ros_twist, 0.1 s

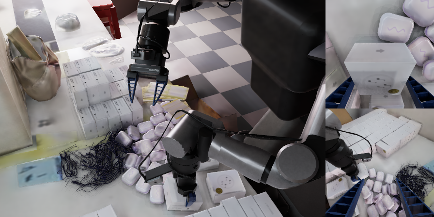R 424 -48 289, 39 65 -65, 81 -57 -9, 65. L 354 147 52, 0 -1 -100, -14 -99 1, 88. Camera 583 626 871, -23 -71 -67, -95 31 0

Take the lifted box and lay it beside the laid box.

right_twist: {linear: {x: 0.000, y: 0.000, z: 0.000}, angular: {x: 0.00, y: 0.00, z: 0.00}}
right_gripper: {position: 0.066}
left_twist: {linear: {x: -0.039, y: 0.002, z: -0.013}, angular: {x: 0.07, y: 0.28, z: 0.01}}
left_gripper: {position: 0.083}
